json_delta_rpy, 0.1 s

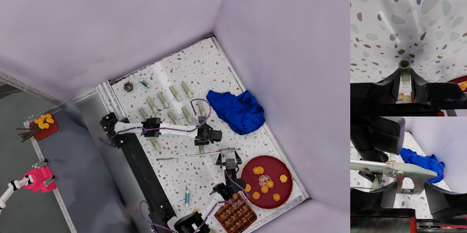R 463 -145 169, 47 87 -13, 87 -43 24, 70. L 383 -36 39, 4 -1 -100, 89 -46 4, 25. Camera 219 -13 1434, 9 13 -99, 84 -54 0

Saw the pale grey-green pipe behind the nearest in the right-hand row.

{"right": {"position": {"x": -0.3, "y": 1.4, "z": -0.5}, "rotation": {"roll": 0.1, "pitch": 0.0, "yaw": 0.1}, "grip": 0.34}, "left": {"position": {"x": -2.3, "y": 7.9, "z": 11.8}, "rotation": {"roll": -0.4, "pitch": -1.0, "yaw": 0.2}, "grip": 0.00}}
